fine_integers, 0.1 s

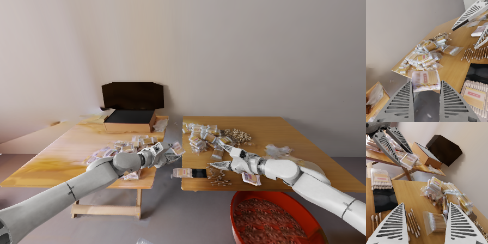R 642 -152 88, 72 56 -41, 69 -49 54, 103. L 665 76 95, 73 -54 -43, -69 -54 -49, 67. Base. Camera 42 27 634, 87 1 -50, 0 -100 0
64168,-15169,8761,-20951,-15802,-16964,10290,66540,7586,9457,21618,-14893,16575,6743,0,0,0

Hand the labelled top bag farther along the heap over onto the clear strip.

64346,-14250,8926,-20104,-16808,-16887,10490,66114,6512,9362,20823,-15970,16533,4838,-24,1,0
